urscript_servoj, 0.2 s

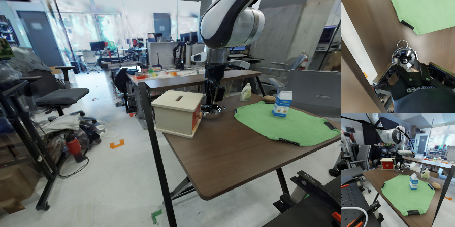R joints 10 53 -1 -82 1 134 -71, 707 110 51, -2 0 -100, -98 20 2, 54. Camera 260 448 288, 84 -29 -46, -34 -94 -3
servoj([0.1704, 0.9231, -0.0239, -1.4266, 0.0254, 2.3332, -1.2322])
rq_move(100)

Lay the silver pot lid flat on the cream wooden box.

servoj([0.1668, 0.9329, -0.0218, -1.4295, 0.0273, 2.3684, -1.2368])
